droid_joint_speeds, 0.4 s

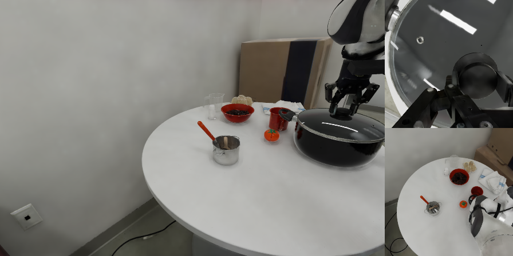R joints 1 18 -29 -125 12 142 -1, 494 -263 149, 0 0 -100, 58 82 0, 46. Camera 161 398 412, 83 -32 -46, -39 -92 -6

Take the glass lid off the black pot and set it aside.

[0.00, -0.01, 0.00, -0.01, 0.00, 0.01, -0.01, 0.92]
